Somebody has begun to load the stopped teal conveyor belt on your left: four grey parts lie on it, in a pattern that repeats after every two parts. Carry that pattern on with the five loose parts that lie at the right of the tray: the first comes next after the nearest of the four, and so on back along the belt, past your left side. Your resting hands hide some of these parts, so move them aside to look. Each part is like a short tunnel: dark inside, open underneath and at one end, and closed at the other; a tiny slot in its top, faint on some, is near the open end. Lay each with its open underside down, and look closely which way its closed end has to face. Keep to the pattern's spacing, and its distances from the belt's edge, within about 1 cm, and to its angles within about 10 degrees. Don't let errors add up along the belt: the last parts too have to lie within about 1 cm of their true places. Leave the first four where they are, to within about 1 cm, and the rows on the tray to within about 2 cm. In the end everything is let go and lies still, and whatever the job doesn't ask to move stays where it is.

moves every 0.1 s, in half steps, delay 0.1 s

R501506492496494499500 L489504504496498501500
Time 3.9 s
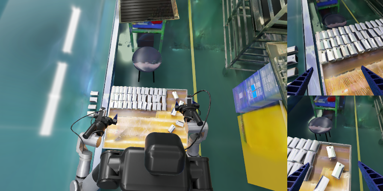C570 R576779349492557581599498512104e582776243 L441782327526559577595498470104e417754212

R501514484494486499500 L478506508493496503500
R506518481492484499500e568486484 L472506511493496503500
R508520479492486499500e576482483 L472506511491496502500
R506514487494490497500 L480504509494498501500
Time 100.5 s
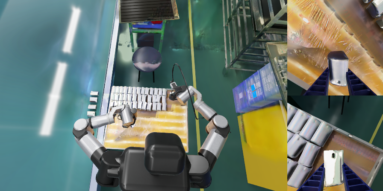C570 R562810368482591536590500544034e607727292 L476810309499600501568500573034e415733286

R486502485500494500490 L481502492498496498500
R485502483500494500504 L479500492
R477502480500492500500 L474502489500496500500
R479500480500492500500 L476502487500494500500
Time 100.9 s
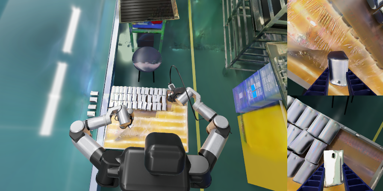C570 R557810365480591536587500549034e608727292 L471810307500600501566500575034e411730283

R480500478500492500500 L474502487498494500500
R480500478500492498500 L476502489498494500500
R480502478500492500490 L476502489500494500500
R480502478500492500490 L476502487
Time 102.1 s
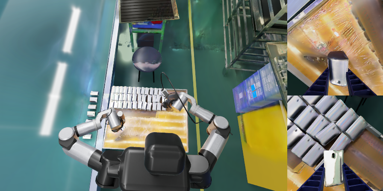C570 R546810353475591532578500562034e608728291 L457810302499600501557500582034e401722272

R477498480500492500500 L474502487500494498500
R482500485 L483502491
R482502485500494500500 L481500490498496500500
R481500480500492500500 L480500488
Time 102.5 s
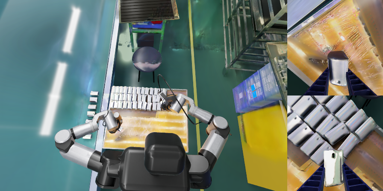C570 R542810350474591531576500565034e608729291 L452810301500600501554499584034e398718268

R478500478500490500500 L474502487500496500500
R478500478500492500500 L476502485500494500500
R476502477500492500500 L474502487498494500500
R477500480500492500500 L476502487498494500500
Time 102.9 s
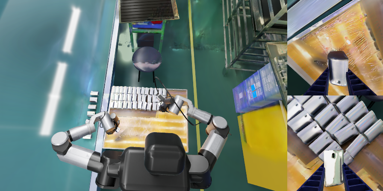C570 R538810346472591529572500570034e607730291 L448810299500600501552499586034e396714265

R478500478500492500500 L474502489500494500500
R477500480500492500500 L474502487500494500500
R482500485500494500500 L482500489
R484500487500494500500 L484500489498498500500
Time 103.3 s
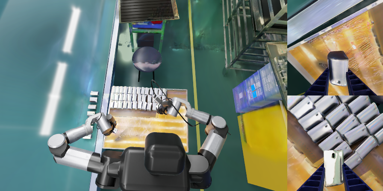C570 R534810342470591528568500573034e606731291 L442810297500600501548499588034e395709261

R481500482500492500500 L480502488498496500500
R475498479500490500500 L474502487500494500500
R477498480500490500500 L472502487500494500500
R477498480500492500500 L475502483498494500500
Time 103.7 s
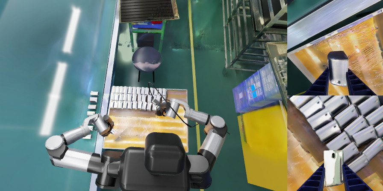C570 R530810338469591526564500577034e605731292 L438810295500600501545499589034e394705259

R477500480500492500500 L475502483
R475500479500492500500 L472502485500496500500
R477500480500492500500 L472504485500494500500
R484498485500494500500 L480504486
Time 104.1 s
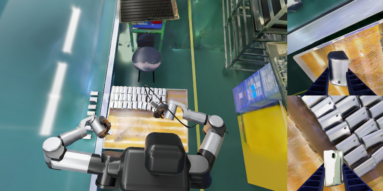C570 R525810334467591524559500580034e603732292 L433810293500600501542499591034e394700256

R484498485500494500500 L482502487498496500500
R481498482500492500500e492512499 L476502487498494500500
R477500480500490500500e490514500 L470502484498494502500
R477500480500492500500 L472502485500494502500
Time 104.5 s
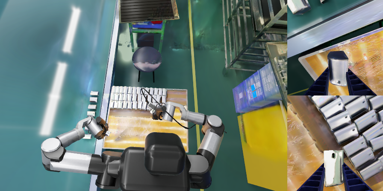C570 R522810331466592522555500583034e602733293 L429810291500600501539499592034e395695254

R477498480502492500500 L475504483500494500500
R475498479500492500500 L473504483498494500500
R477500480500492500500 L471502482498494500500
R477500480500492500500 L470502484500494500500
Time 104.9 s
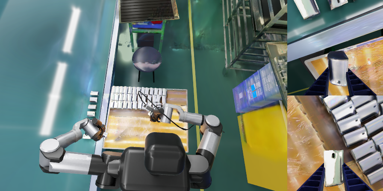C570 R517810327465591521551500586034e600734293 L424810288500600501536499593034e395691253

R484500485500494500500 L480502488
R484498485500494500500 L480502486498496502500
R481498482500492500500 L476502485498494500500
R477498480500490500500 L471502482500494500500
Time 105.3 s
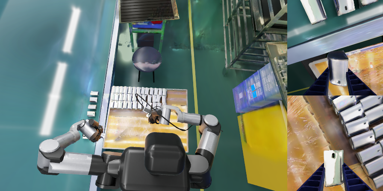C570 R513810323464591518546500589034e597735294 L420810286501600501532499595034e396687252

R477500480500492500500 L470502484500494502500
R477500480500492500500 L473502483498494502500
R478498478500492500500 L472502485500494500500
R479498480502492500500 L470502484500494500500
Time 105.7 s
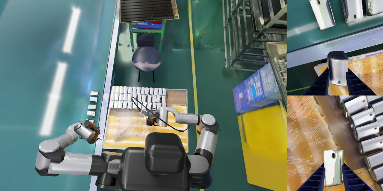C570 R509810319463592516541500591034e595736295 L415810284500600501529499596034e397685251

R477500480500490500500 L471502482498494502500
R484500485500494500500 L480502488
R484498487500494500500 L480502488500496500500
R483500483500492500500 L476502485500494500500e507484505
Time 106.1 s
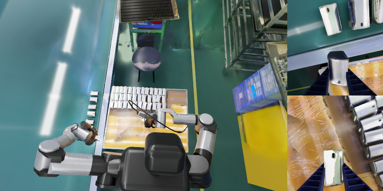C570 R505810316462591515536500593034e592736296 L411810282500600501526499597034e398683250

R478500478500492500500e484512499 L469502480500492502500
R480500478500492500500e484514499 L473502483
R476498477500492500500 L473502483498494500500
R477498482500492500500 L471502482498494500500
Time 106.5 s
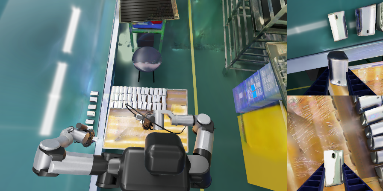C570 R501810312462592513531500595034e589738296 L406810279500600501522499597034e399680251

R477498480500492500500 L468502484500494502500
R479500480500492500500 L470502484500494502500
R484500485500494500500 L480500488
R484502487500494500500 L478502488500496502500
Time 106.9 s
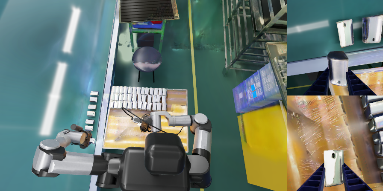C570 R497810308461591510526500597034e585739296 L402811276500600500519500598034e399679250

R482502485500492500500 L476506485500494500500
R479502480500492500500 L473506483500494500500
R479504482502492500500 L472506485500494502500
R479504482502492500500 L472506487500494502500
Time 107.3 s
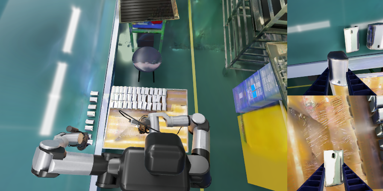C570 R493811304460591508521500598034e582740297 L397811273500600500515500599034e399679250

R479504480500492500500 L474508487500494500500
R477502480500492500500 L474508485500494500500
R479502480500492500500 L474508485502494500500
R486502487500494500500 L481506490
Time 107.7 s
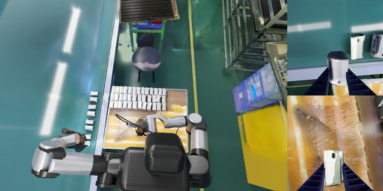C570 R489811300460591506515500599034e578741297 L392813271500600500511500599034e399680249

R489510492500492500500 L485514491500494500500
R488518490500488500500 L489522494500494500500
R486522485500488500500 L487526492500492502500
R486524485500488500500 L485526491500492502500
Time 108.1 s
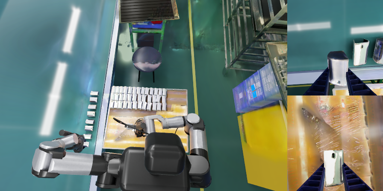C570 R486814298459591504508500600034e576741297 L390816269500600501507499600034e397683249

R490518490500492500500 L489520494
R495520495 L493520495
R496526497 L497526493
R500530498 L499530496
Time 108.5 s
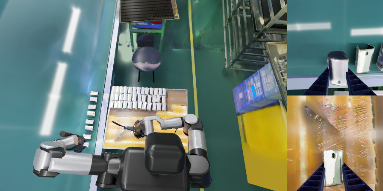C570 R484818296459591502504500600034e574743296 L389820269500600501505499600034e396687249

R500524498 L498522500
R500522498 L496520499
R498522498 L496522499
R498516500500500500521 L498516498500498500516
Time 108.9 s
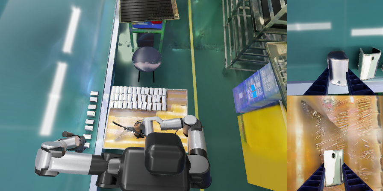C570 R484823296459591502504500600034e574745294 L388825269500600501505499600034e395691249

R498508500500500500521 L498508500500498500516
R498494500500498500513 L498492500500498500511
R500484498 L498478498
R498480500 L496476497
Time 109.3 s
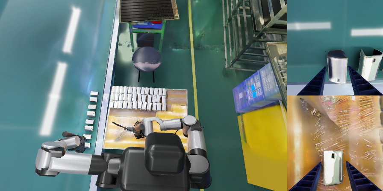C570 R484823296460592501503500600053e573745294 L388824269500600501503499600049e395691249

R500480502 L500478498
R500478500 L502474498
R500478500 L504472501
R500478500 L504472501
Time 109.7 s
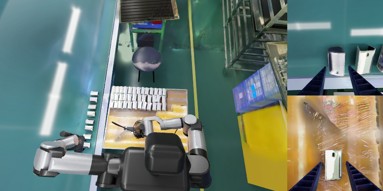C570 R484820296460592502503500600053e574744295 L388819269500600501503499600049e396687249

R500480502 L504476499498502498500
R506482503500502500505 L509482506498502498507
R511484504500504500505 L516488513500500498507
R515486505 L521488518
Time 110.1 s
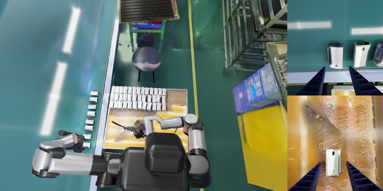C570 R485816296460592502504500600057e575742296 L391815271501600501504499600055e398683249

R516486503 L521488516
R515486505 L519488516498500498500
R513486504500502500500 L520490514
R513484504 L519490518
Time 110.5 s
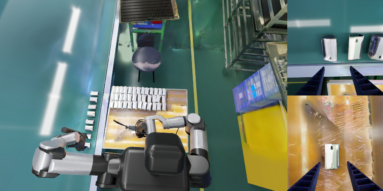C570 R488814297460592502505500600058e578741297 L394813274502600500503500600056e398681249

R514486503500504500500 L519490518500502498500
R515490505 L520494514
R518494503 L521496516500500498500
R520496504 L525498517
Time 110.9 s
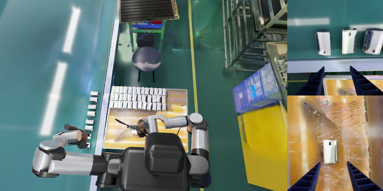C570 R491812298460592503507499600058e581740297 L398811277503600500504500600056e398681250

R520496504500502502500 L526498515500500498500
R520496504 L528500513501502496500
R520496504500504500500 L526500513
R518496503 L526500515
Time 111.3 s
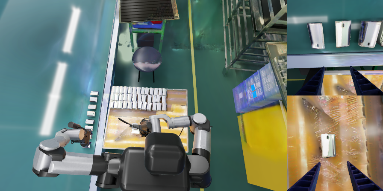C570 R496811299460592504508500600058e585739296 L403810281505600501504499600056e398681250

R520496504 L525498517499500496500
R512498502 L517500509
R512498502498502502505 L514500511500500498507
R516498503498502502505 L520500512500500500507
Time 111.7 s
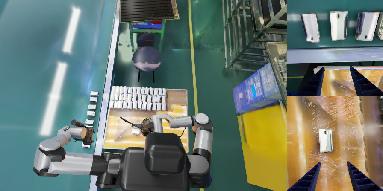C570 R499811300460592504510499600059e588738296 L407810283506600500504500600057e398683251

R519498506 L528500515
R518498503500502500500 L530502516501502496500
R520498504 L530502514
R520498504 L528500513
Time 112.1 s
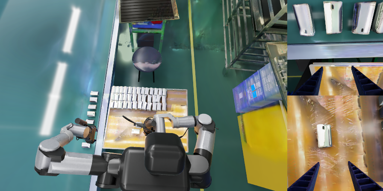C570 R503810301460592504511500599062e592737295 L412810286507600500504500600062e397684251

R518498503500502502500 L528500515
R518498501e521506488 L528500515501500496500
R512498500 L519500510
R512500502500502500500 L519500508
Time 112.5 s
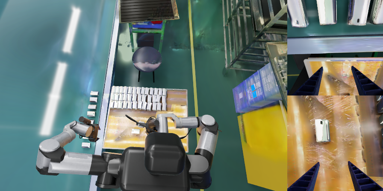C570 R506810301460591505512500599062e596737294 L417810289509600500504499600062e396687252

R515500505 L525502509
R521500506500504500500 L530500512
R520498504 L530500512499502496500
R518498503 L530500512
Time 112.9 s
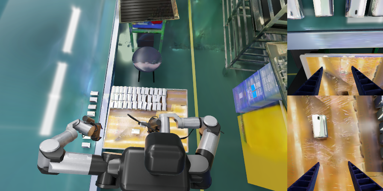C570 R510810302460592506514500599062e599737292 L422810291509600500504500600062e396689252

R518498503500502500500 L526500513
R520498504 L528500511
R520500504 L530500512501500496500
R510500502 L519500508
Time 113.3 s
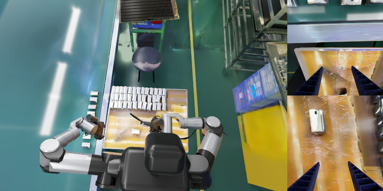C570 R514810303461592506515500599062e602736291 L427810293511599500504500600062e395693253

R510498502500502502500 L517500505
R516498503 L525502507
R522500504500504500500 L533500508
R518500503 L531500508501502496500
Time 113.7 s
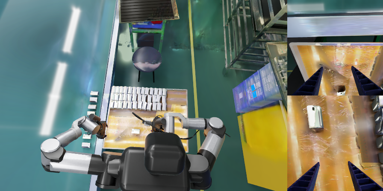C570 R517810304460592507516500599062e606735290 L431810294511599500504500600062e394696254

R518498503 L531500508
R520498504500502502500 L529500507
R520498504 L531500508501500496500
R520500504500502500500 L531500508e496532499
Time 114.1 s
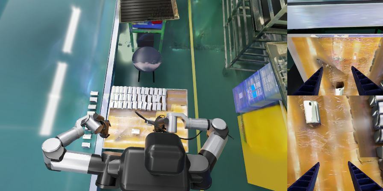C570 R522810305460592507518500598062e609734288 L437810296513599500504500600062e394700255

R510500502 L519500506e496526497
R510498502 L520502502
R516498503500502502500 L524502500
R520500504 L532500502499502496500
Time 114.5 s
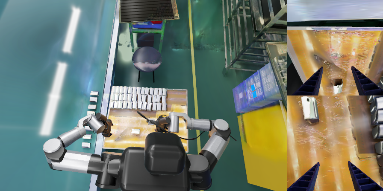C570 R525810306461592508518500598062e612733286 L442810297514599500504499600062e394705255

R520500504500504500500 L532500504
R520498504 L530500505
R518498503 L530500505
R518498503e515502484 L530500503501500496500
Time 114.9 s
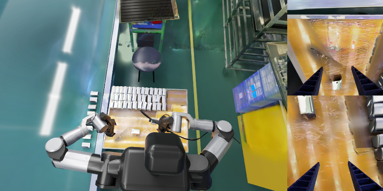C570 R529810307461592509520499598062e615731284 L448810298515599500504500600062e394710257

R520500504500502502500e515502484 L532502502
R512500502 L518502499
R512498502 L521500498
R514498503500502500500 L525502498
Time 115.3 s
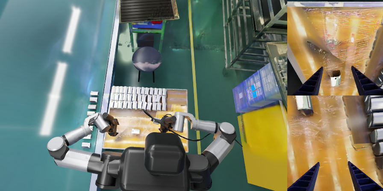C570 R532810307460591509521500598062e618731282 L453810299517599500504499600062e394713258

R519498506 L533502498499502496500
R518498503500502500500 L531502498
R519498506 L531500500
R520498504500504502500 L531500500
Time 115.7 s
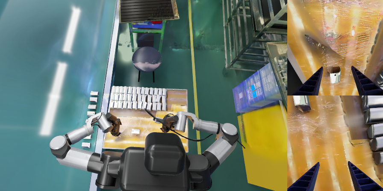C570 R536810308461592510522499597062e620729280 L458810299518598500504500600062e395718260

R519498506 L531502498500500498500
R520498504 L531502498
R510498502 L521500498
R512496502500502500500 L521502498499502496500
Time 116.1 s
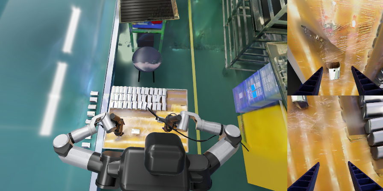C570 R540810309461591510524500597062e623727278 L464810299519598500504499600062e397722263

R516494503 L525504496
R519494506500502500500 L529504495
R517494505 L529504495
R518494503500504500500 L529504495498500498500e511530504
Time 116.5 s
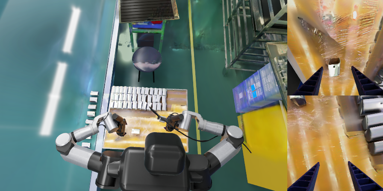C570 R543809310461591510525500597062e625725276 L469810299520598500504499600062e398726265

R517494505 L527504495e510528502
R514494503 L523504496
R511494504 L521504496500500498500
R512496502 L519502495
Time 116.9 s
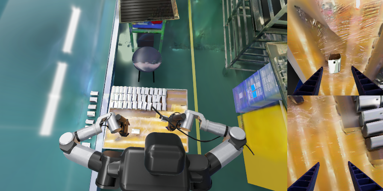C570 R547808311461592511526500596062e627723274 L474811298521598500504500600062e401731267

R510496502 L517502495
R508496501500502500500 L515504497
R508496503e506504491 L515506497498502498500
R508496501e506504491 L513506496
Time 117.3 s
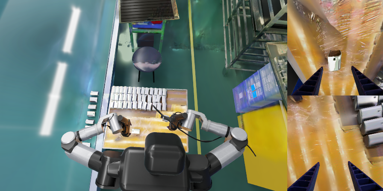C570 R549807311462592511527499596062e628722273 L477811298522598500504499600062e402733267

R506496501500502502500 L511506496
R506496501 L509504498
R506496501 L509504498
R506496501 L509506498
